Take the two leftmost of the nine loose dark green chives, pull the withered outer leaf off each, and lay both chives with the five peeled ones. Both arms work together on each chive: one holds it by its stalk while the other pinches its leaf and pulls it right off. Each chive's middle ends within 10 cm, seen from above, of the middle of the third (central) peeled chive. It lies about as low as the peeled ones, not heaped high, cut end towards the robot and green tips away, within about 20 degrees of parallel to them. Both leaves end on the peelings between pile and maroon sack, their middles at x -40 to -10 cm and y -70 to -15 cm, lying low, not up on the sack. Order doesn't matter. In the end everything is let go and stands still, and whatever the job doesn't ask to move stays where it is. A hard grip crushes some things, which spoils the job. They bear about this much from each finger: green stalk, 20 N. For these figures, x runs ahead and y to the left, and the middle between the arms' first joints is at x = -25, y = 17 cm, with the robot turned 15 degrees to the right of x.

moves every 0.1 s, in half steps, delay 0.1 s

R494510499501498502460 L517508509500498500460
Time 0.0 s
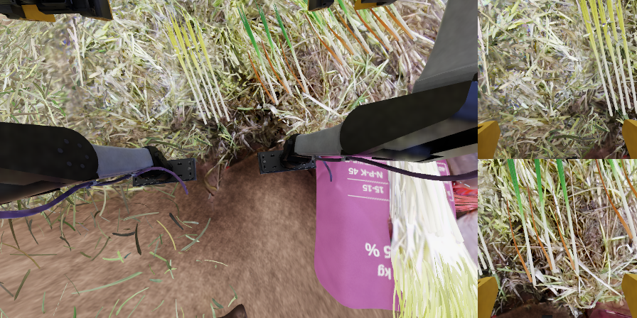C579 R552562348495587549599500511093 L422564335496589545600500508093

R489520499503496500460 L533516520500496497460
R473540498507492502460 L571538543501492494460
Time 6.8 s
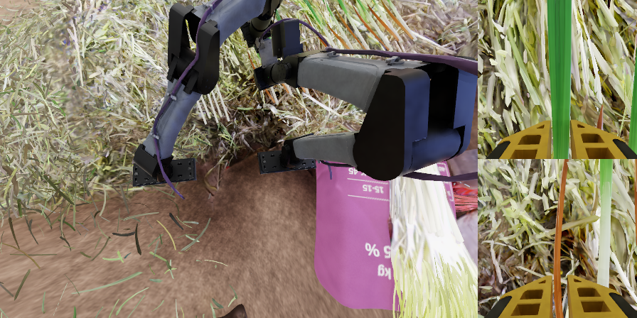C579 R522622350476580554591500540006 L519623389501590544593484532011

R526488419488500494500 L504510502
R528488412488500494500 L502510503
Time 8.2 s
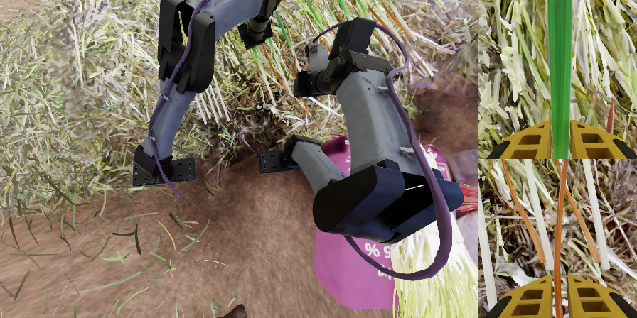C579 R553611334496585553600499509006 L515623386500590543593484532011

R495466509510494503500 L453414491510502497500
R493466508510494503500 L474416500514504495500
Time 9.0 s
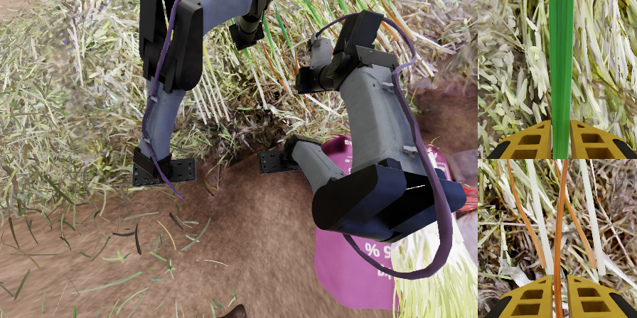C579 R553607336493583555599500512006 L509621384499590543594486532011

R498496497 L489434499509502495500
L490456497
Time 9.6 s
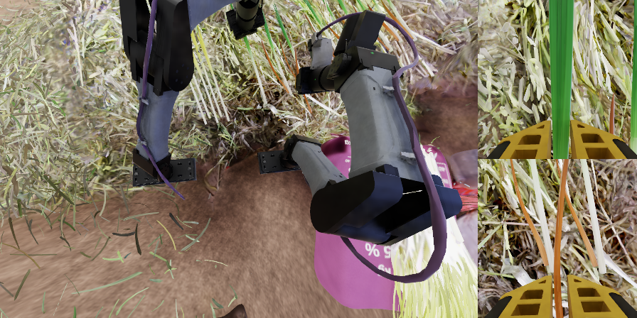C579 R553607335493582556599500512006 L507611384502588548594482530011

L500504497
hold
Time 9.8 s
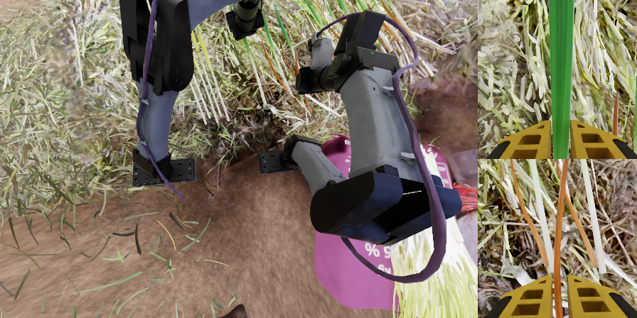C579 R553607335493582556599500512006 L507611384501588547594482530011

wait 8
R515498503500512500500 L487504503501498502500
R529496505500522500500 L472504504
R563492510500546500500 L435504505507498502500
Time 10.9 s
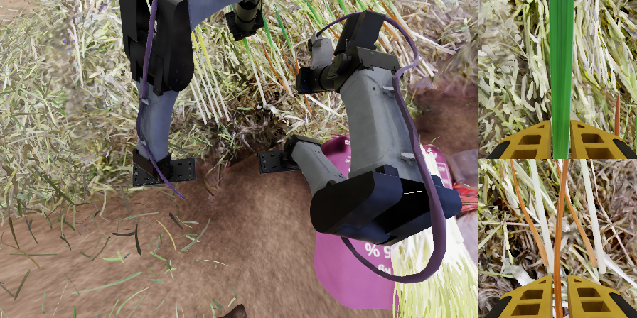C579 R553607335493582556599501511006 L507612383500589546594484531011

R594486513500566497500 L407492514516498501500
R626490509500582497500 L390476522526498498500
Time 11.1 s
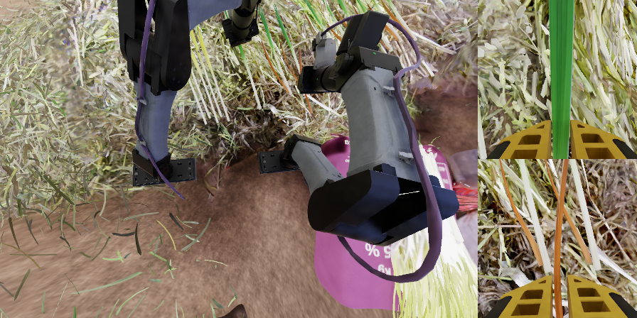C579 R556606335497583556600502502006 L501617381497591542594488532011

R644496503500590497500 L393464532534500494500
R663514482502594496500 L403476532534502494500
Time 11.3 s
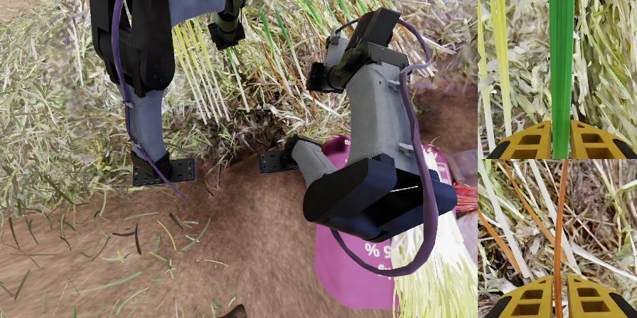C579 R565606335508583555598502482006 L489618380495590544594489534011

R674524467502594493500 L411490528532504496500
R683532455502592493500 L415500528529504495500
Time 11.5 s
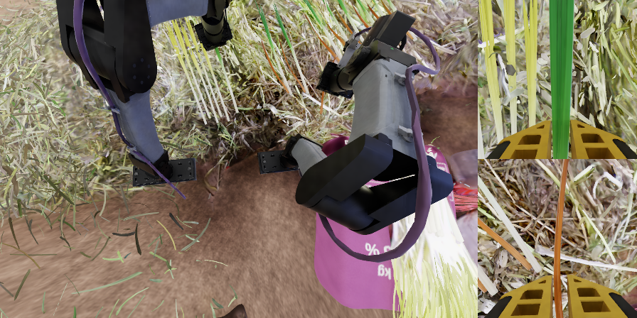C579 R577607334521584551591502459006 L480618380494588548593488534011

R682546448501590494500 L417502524529506495500
R674562447499582496500 L431500525529506495500
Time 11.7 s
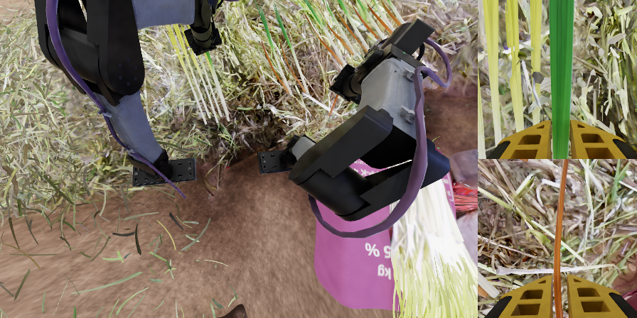C579 R587608331531583546582502442006 L473621379493587549593488534011

R666570450499574493500 L444498526528506494500
R643592463501554492500 L465500527525508493500
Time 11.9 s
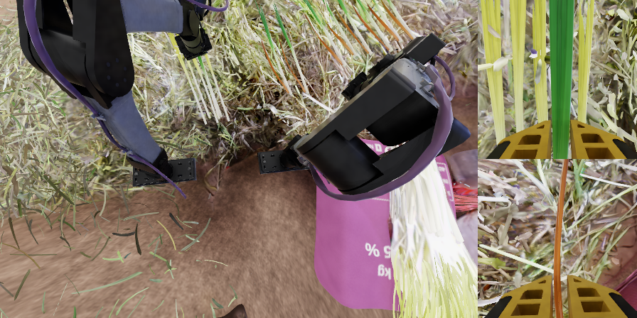C579 R603614326540585535563502423006 L463625378492586551593488535011

R626612473501538489500 L477504523522508493500
R606632484501522489500 L487508523521506494500
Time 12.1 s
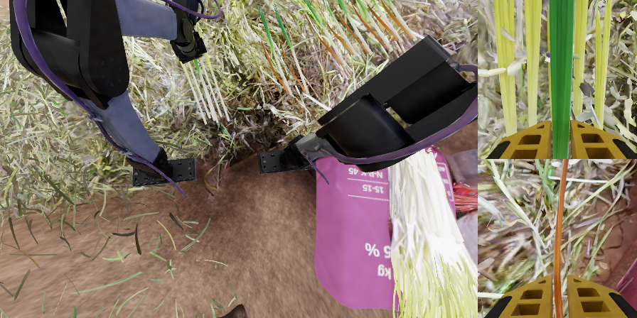C579 R614622323544585529552502415006 L459628378493585553593487534011

R593642489501512489500 L492510522519506495500
R578626496503506485500 L498512524518504494500
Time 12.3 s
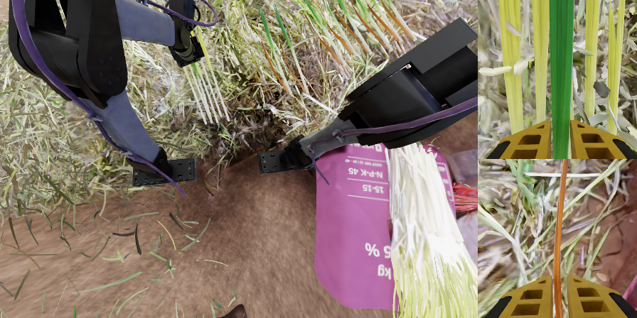C579 R620634321544586525547501412006 L458631377493584554593486533011

R564606501505502484500 L501518524516504495500
R544576504505500484500 L503522523514504495500
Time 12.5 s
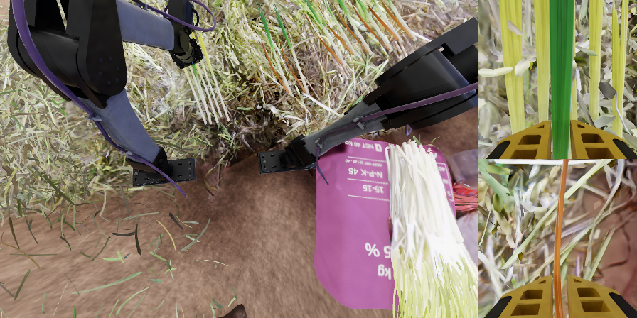C579 R625645320545586523545500410006 L457632377494583556593485532011

R529560505505498486500 L503526520510504497500
R515540503504498489500 L502524519508502497500
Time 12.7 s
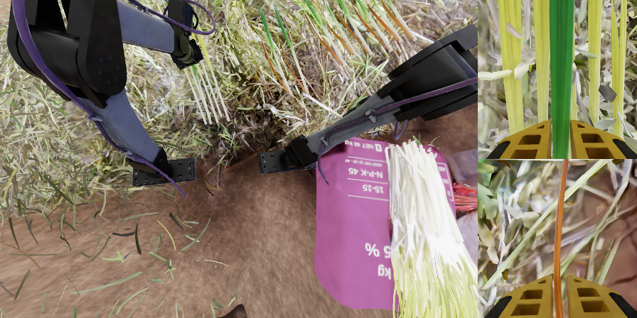C579 R628650320548585524544500410006 L457633378494581558594484532011

R506532498502498493500 L502520516505502496500
R498524494500500497510 L501514514505502496509
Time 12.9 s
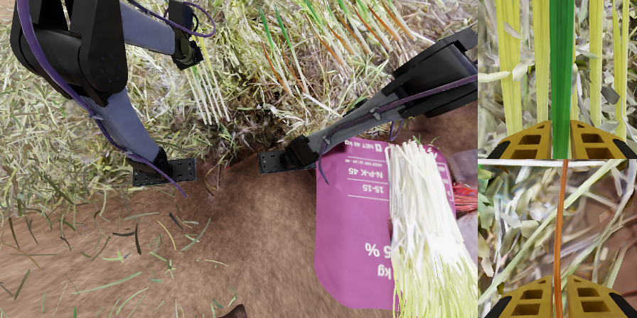C579 R630652321550583525545500411006 L457634378495581558594484531011

R493524491499500498510 L503512513505502496509
R490526487497500502507 L501514512505502496506
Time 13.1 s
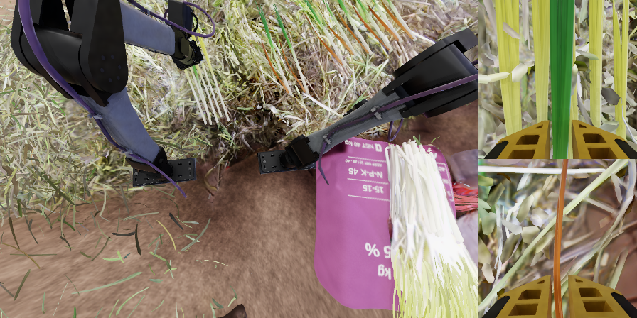C579 R631652322551582526545500411008 L457634378495581559594483531013

R486528485 L503514510
R486528485496500505500 L501514507
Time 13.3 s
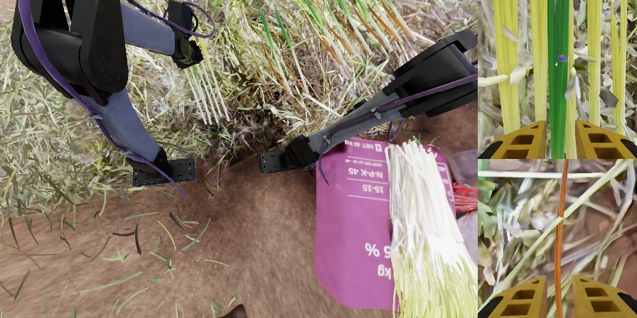C579 R631652322552581527545500411015 L457634379496580560594482531019

R486528485496500505500 L501510504
R485514487496500505500 L503496498
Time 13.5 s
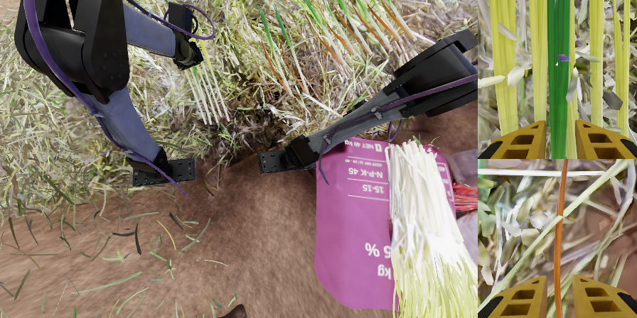C579 R631653322552581526545500411015 L457635379496580560594482530019

R491492492 L503486490
R490448500500496500500 L507468480
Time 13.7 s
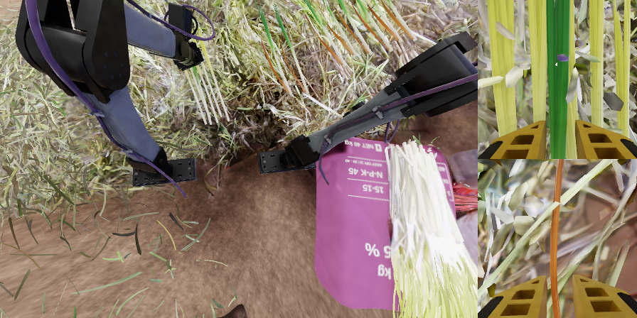C579 R630655320551583525545500411015 L457636379497580560594481530019

R485412504500494500500 L512448470498498501500
R465366510500484497500 L534434466496498501500
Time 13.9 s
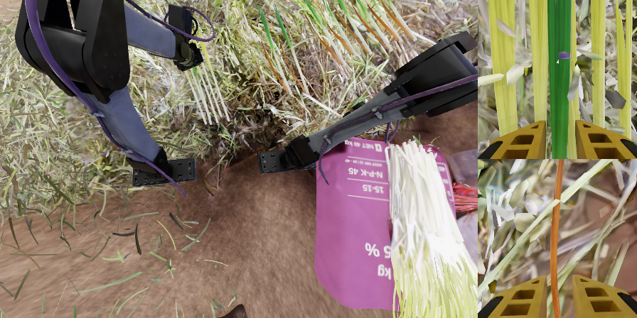C579 R629652320550583525545500411015 L457636379496580560594482530019

R445344514502476499500 L552424470492496499500
R417344516498468504500 L573424479489492499500
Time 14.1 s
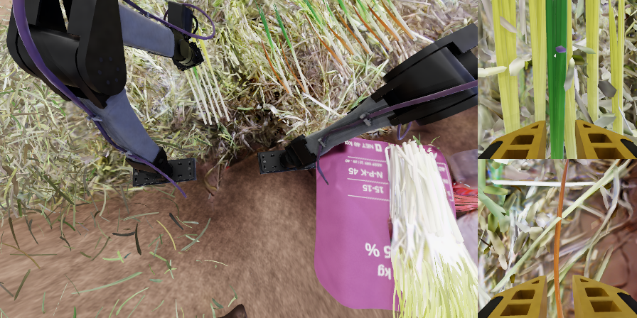C579 R629641321553580528547500412015 L459633376497581558594482529019

R394354523496460508500 L579420492487488500500
R368384539495448509500 L576422494486484501500
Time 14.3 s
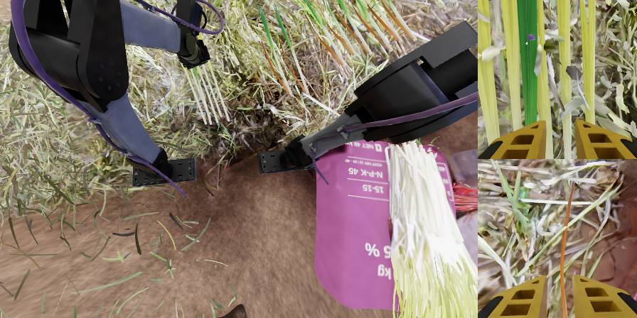C579 R625628322553578533553499415015 L466629376499583556594481528019

R351410547495438509500 L571436488481482505500
R327448558495428509500 L561460484475482507511
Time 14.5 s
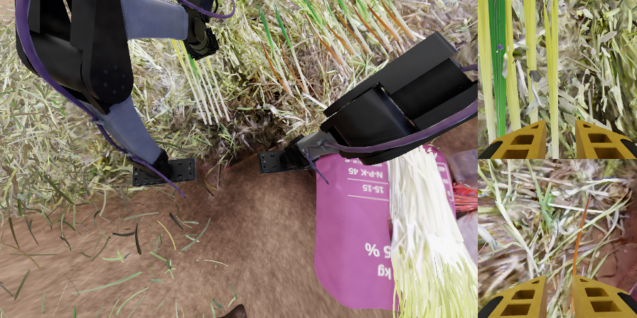C579 R617617326550577540564499423015 L475620378501582557594479528019

R315468565496420508500 L553478480472482509511
R310476568498418504500 L545482483472482509507
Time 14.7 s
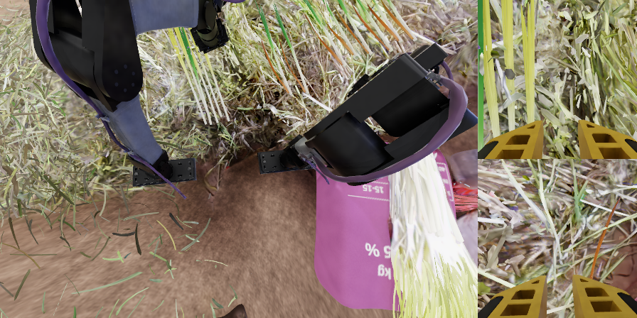C579 R604613332541577549577499436015 L482617379501584554593479530026

R308486562497418502500 L541476488476482508500
R310490558498418501500 L541472494479484509500
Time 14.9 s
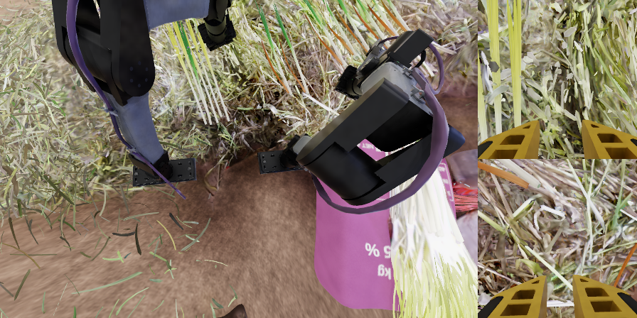C579 R590611339529577557590499456015 L487616380500587549592481533029

R316488556500420500500 L538472493479484509500
R323486556502422499500 L530476490480486510500
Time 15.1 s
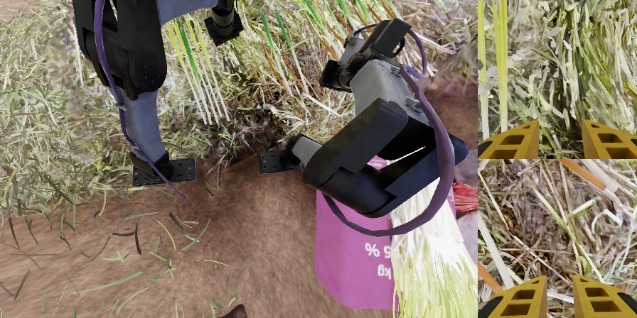C579 R575610345515577562597499478015 L493613382500588547592481535029

R329482556503424498500 L522482483481488512500
R349488563503434498500 L503492475483490513500
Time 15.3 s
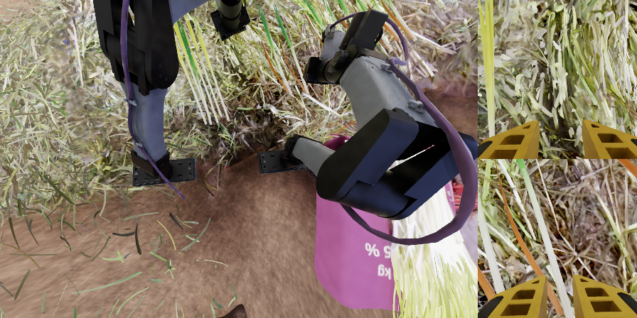C579 R561611349501577563600499500015 L497611384500589545591481537029

R367486577508442497500 L494496472485490514500
R396486581513456497500 L486498473489490511500
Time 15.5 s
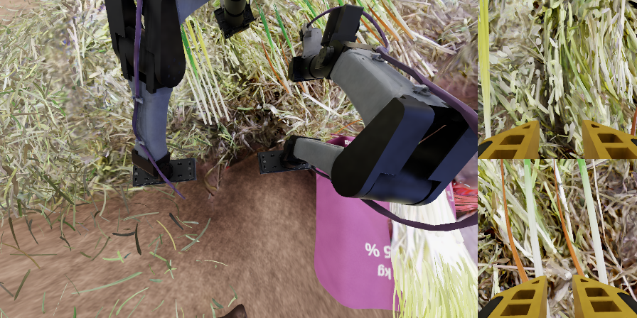C579 R548613352490580560598499518015 L499611384499591542591483538029

R414486579517464499500 L486496478491492512500
R441480561518478501500 L488494481495494509500
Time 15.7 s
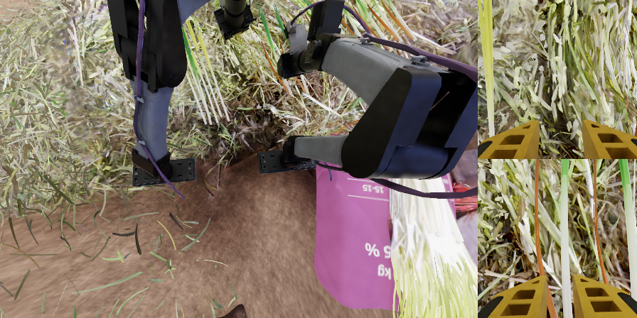C579 R541615357483580557595499530015 L498611383498592540591485540029

R459472549518484501500 L491492485497494510500
R474464535517490502500 L492494486496494508500
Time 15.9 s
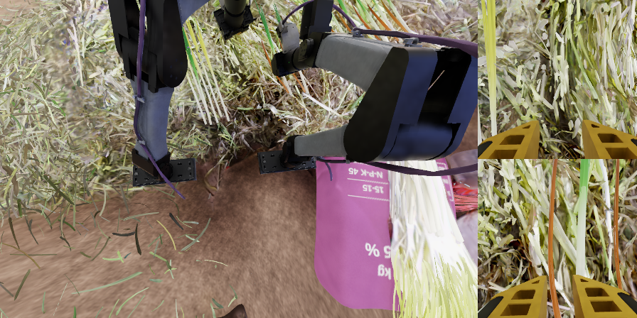C579 R538617359481580557594499534015 L498611383497592540590486540029

R482462529516494501500 L494494489498496507500
R484464522511494501500 L495496494
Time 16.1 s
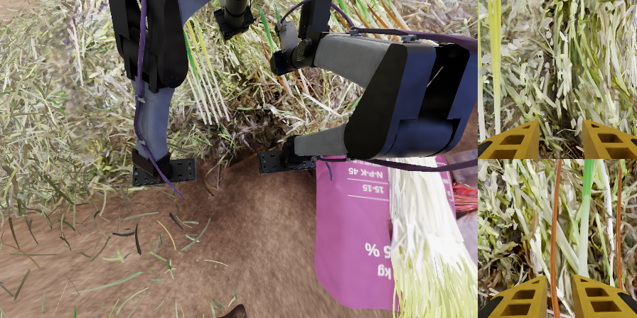C579 R536617361480579558593498536015 L498610382494592539590488542029

R485466519511494501500 L494502495
R485468519511496501500 L496504498
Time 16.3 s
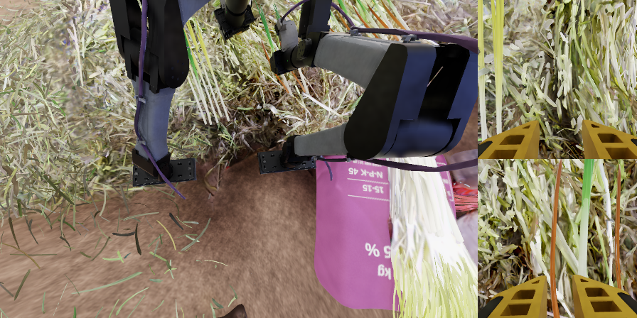C579 R536617361480578559593497536015 L497610382494592539590488542029

R485470517510496503500
R487474515508496501500
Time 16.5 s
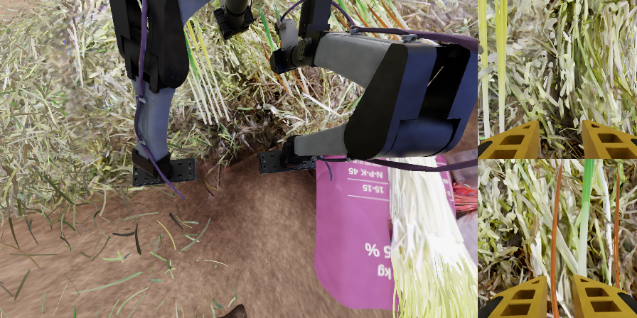C579 R536616362479577560593497537015 L497610381492592538590490543030

R493480511506498501500
R495490504
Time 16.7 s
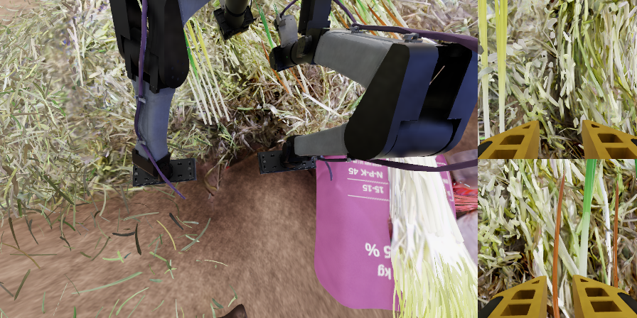C579 R535614363479576561593496537015 L497610381492592538590490543029

R497496500
hold
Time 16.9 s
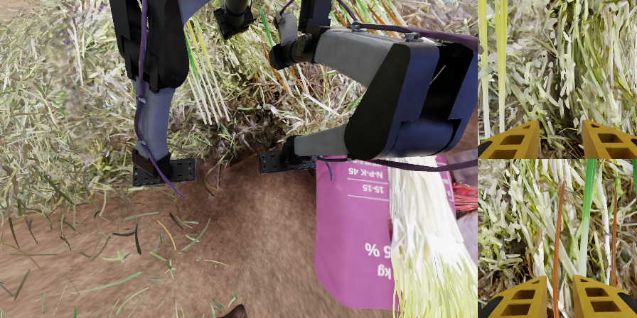C579 R534613364478576562593496538015 L497610381492592538590490543029

hold
hold
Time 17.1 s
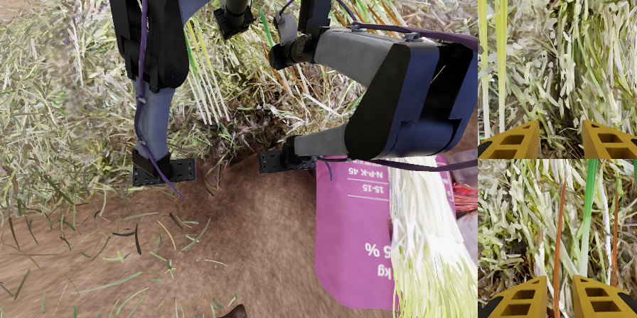C579 R534613364478576562592496538015 L497610381492592538590490543030

R500508497497502502500
R500518497492502503500
R499534496487504503500
R501552494481504502500
R501560492478504502500
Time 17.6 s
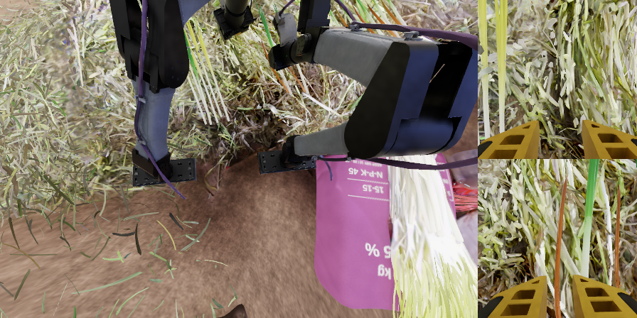C579 R534614364478577560593497538015 L497610381492592538590490543030

R503556490480504500500
R502544493484504502500
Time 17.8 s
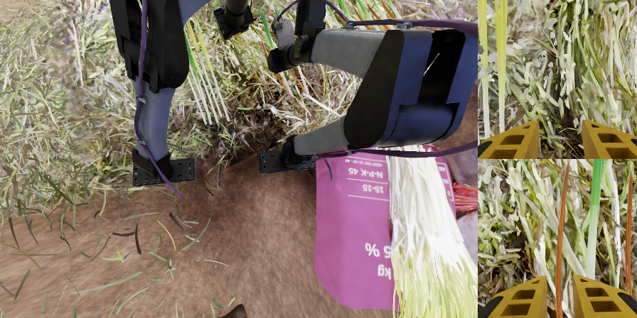C579 R534619363478580556593499538015 L497610381492592538590490543030

R502538493486504501500
R502528493488504501500
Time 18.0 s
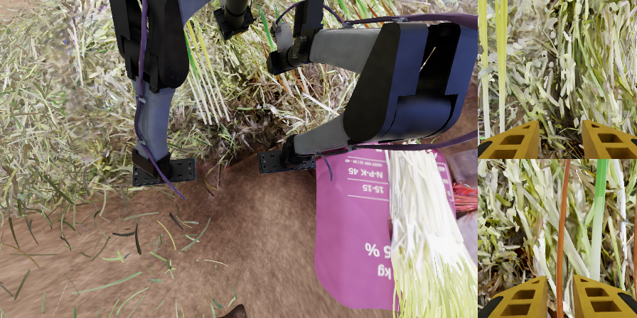C579 R534620363478581554593500538015 L497610381492592538590490543030

R502520496493504501500
R502514496494504502500
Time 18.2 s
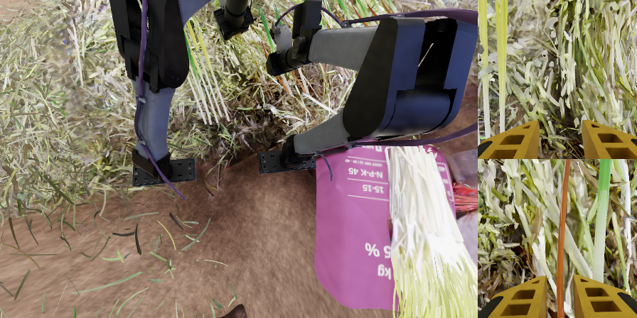C579 R534622363478582553593501537015 L497610381492592538590490543030

R502514496496504501500
R502514496496502501500
R502514496
R504514495494502502500
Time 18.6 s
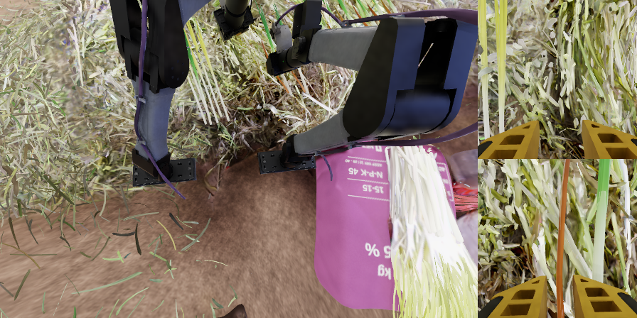C579 R534622363478582553593501537015 L497610381492592538590490543030

R504512495
R504512495
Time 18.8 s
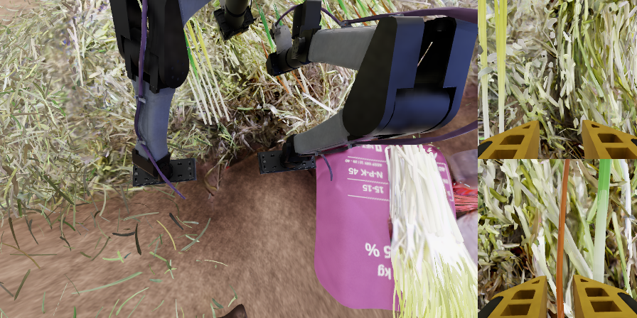C579 R534622363478582553593501537015 L497610381492592538590490543030

R502510496
R501510494
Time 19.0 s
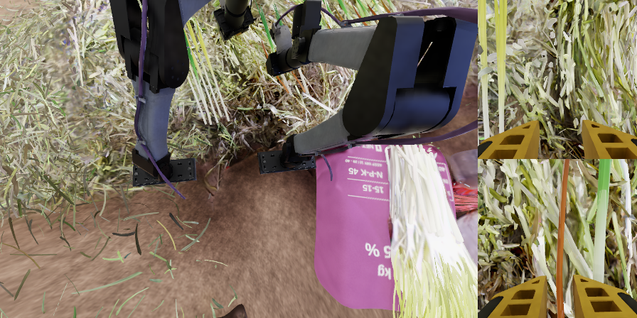C579 R534622363478582553593501536015 L497610381492592538590490543030

R501510494
R501510494
R501510494
R498510494
R498510494
R498510494
R501510494
R499510496496500501490
R498510494496500501490
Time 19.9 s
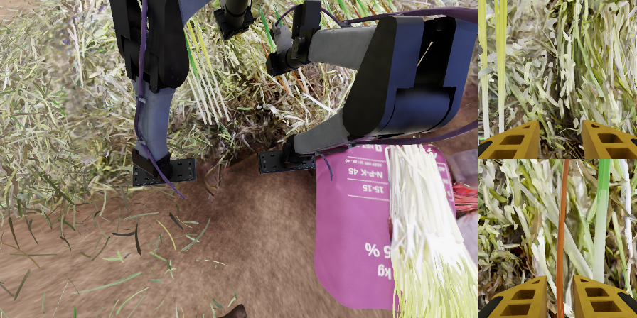C579 R534622363478582553593501536012 L497610381492592538590490543030

R497510492
R495510491
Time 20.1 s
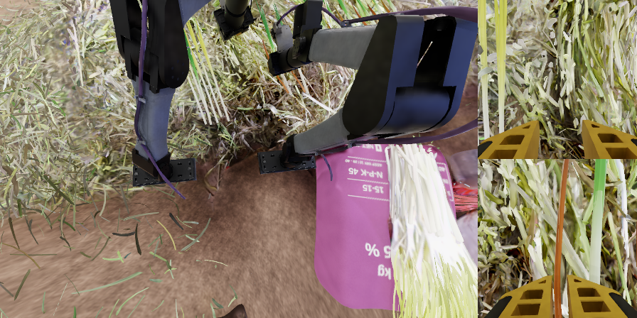C579 R535622363479582553594501535006 L497610381492592538590490543030

R495510491
R497510492
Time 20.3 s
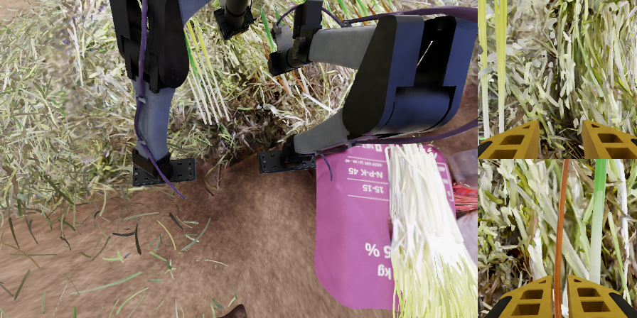C579 R535622363479582553594501535006 L497610381492592538590490543030

R495506491 L504500502
R493500491 L508502504502502499500
R480496480497494500500 L523504513503504498500
R465490471497492500500 L540502522506508495500
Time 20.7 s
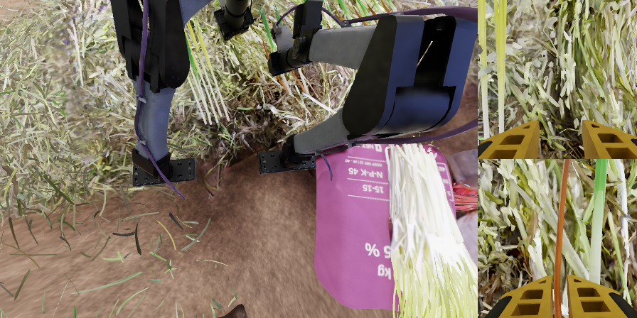C579 R535622363479582553594501535006 L497610381492592538590490543030

R443492453497486500500 L560502532509512495500
R423492436497482502500 L576494540512514493500
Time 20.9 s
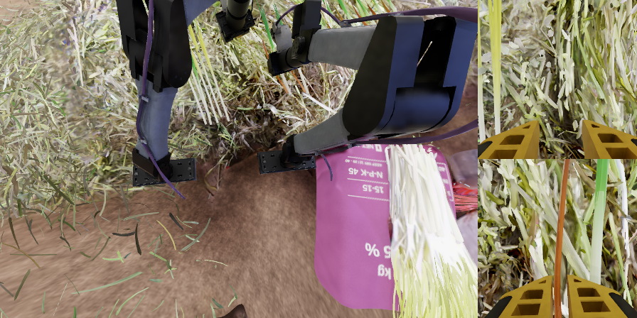C579 R533622363478582553593501537006 L499613382492592538590490542030

R432494429497484500500 L576486540514516492500
R445494432499490498500 L566484533512514493500
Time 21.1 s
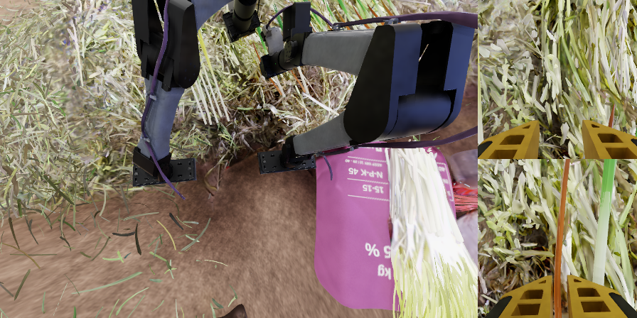C579 R527622361475582551591502542006 L503614385494592540591489540030

R468496449 L542484521509510495500
R486498463501500494500 L527482515508508497500
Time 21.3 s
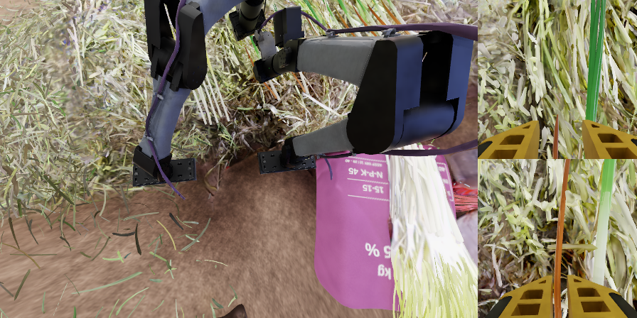C579 R520622355471582549588503547006 L510615388498590543592485536030

R504498476501504494500 L512482506504506499500
R510496480501504494500 L511480507504504499500
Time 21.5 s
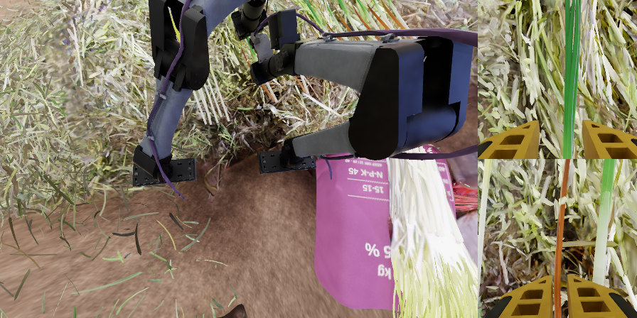C579 R518622354470582549588503548006 L511615389498590544593485535030

R511496481 L509480505
R511496481 L508484504
